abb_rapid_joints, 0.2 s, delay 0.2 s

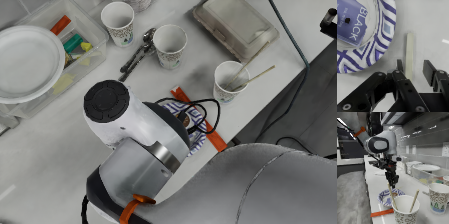R joints -13 2 -1 -140 -2 144 -6, 471 -121 37, 1 -1 -100, 13 99 -1, 36. Camera 319 -20 768, 15 -29 -95, -90 -44 0
MoveAbsJ [-13.2,2.1,-1.2,-140.1,-1.7,143.7,-5.7], vmax, fine, tool0;
g_MoveTo 36.1;

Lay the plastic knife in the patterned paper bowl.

MoveAbsJ [-13.3,5.8,-1.1,-138.6,-1.3,145.2,-7.6], vmax, fine, tool0;
g_MoveTo 36.2;
